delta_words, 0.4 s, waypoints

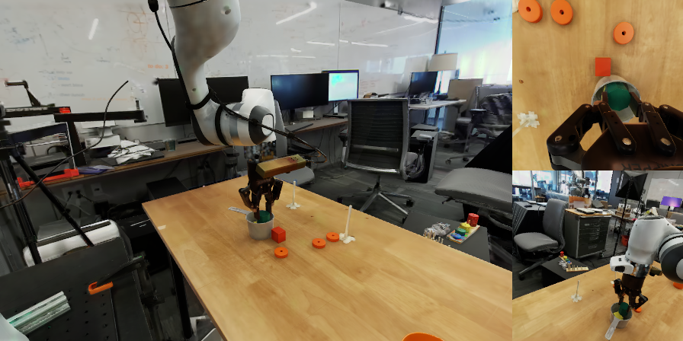R 1 347 666, 0 100 -1, -83 -1 -56, 40. Camera 425, -2 31 95, 100 5 0

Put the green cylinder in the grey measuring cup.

R away 2 tipaway 1 tipright 1 open 15
